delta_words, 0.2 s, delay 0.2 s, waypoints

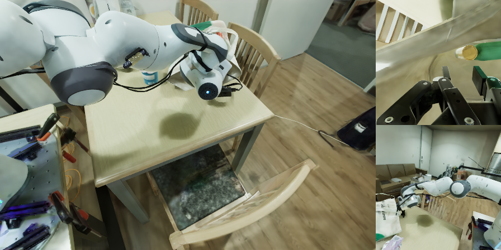R 138 519 801, 19 31 93, -97 22 12, 35. Camera 590, 0 78 63, 100 0 0

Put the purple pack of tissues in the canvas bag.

R near 40 tipnear 1 close 1
